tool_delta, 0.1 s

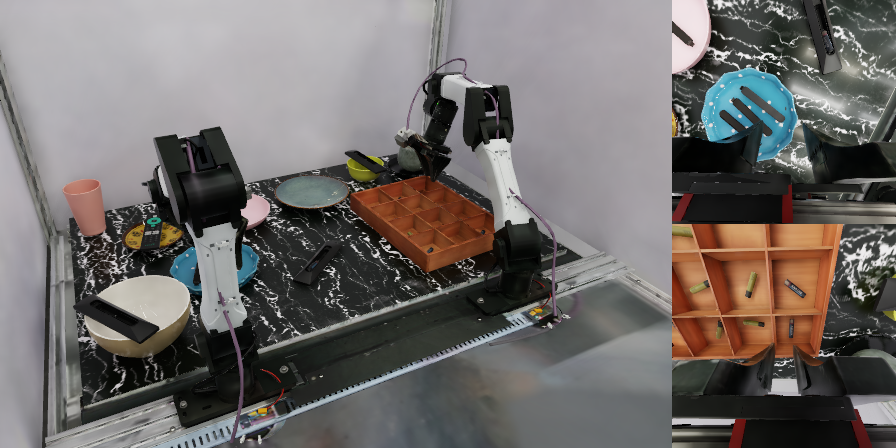R 260 613 1320, -34 92 -18, -49 -1 87, 27. L -229 622 923, 49 70 52, 74 -2 -67, 62. Camera 705, 0 51 86, 100 0 0

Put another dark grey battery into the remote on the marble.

R490511508499496503501 L500500500500500500501
